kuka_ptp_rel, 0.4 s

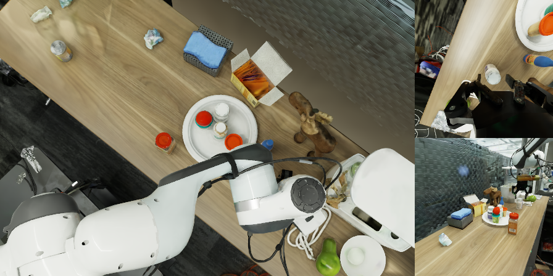R joints -13 30 -16 -95 8 124 20, 602 -306 87, -1 0 -100, 79 62 -1, 67. Camera 451 -186 1212, 11 11 -99, 72 -69 0

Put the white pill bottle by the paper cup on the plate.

PTP_REL {A1 0.05, A2 0.00, A3 -0.06, A4 -0.08, A5 -0.04, A6 0.15, A7 0.41}
GRIP(53.0)
